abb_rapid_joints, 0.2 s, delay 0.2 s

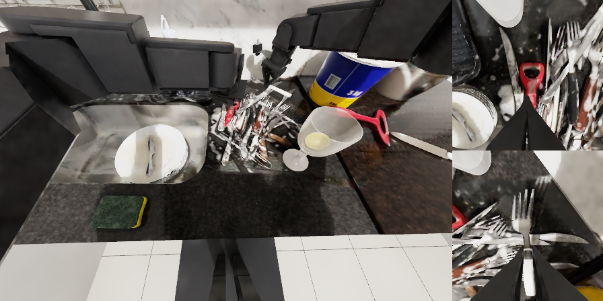R joints -93 24 110 -59 -100 12 68, 706 -154 47, 8 9 -99, 71 -70 0, 14. L joints 83 -14 -94 96 96 69 -60, 593 5 38, 27 -6 -96, -23 -97 0, 0. Torso joints 80. Base. Camera 215 25 357, 50 -2 -87, -1 -100 1
T_ROB_R: MoveAbsJ [-93.0,23.8,110.4,-59.4,-99.6,11.6,67.9], vmax, fine, tool0;
T_ROB_R: g_MoveTo 13.7;
T_ROB_L: MoveAbsJ [83.2,-13.6,-94.3,96.1,95.5,68.9,-60.1], vmax, fine, tool0;
T_ROB_L: g_MoveTo 0.0;
Set_torso [80.0];
Set_base [0.0,0.0,0.0];

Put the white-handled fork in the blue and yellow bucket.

T_ROB_R: MoveAbsJ [-94.3,25.9,109.9,-61.9,-99.6,11.0,68.2], vmax, fine, tool0;
T_ROB_R: g_MoveTo 8.9;
T_ROB_L: MoveAbsJ [84.6,-14.2,-94.2,96.5,95.6,69.0,-60.3], vmax, fine, tool0;
Set_base [0.0,0.0,-0.2];
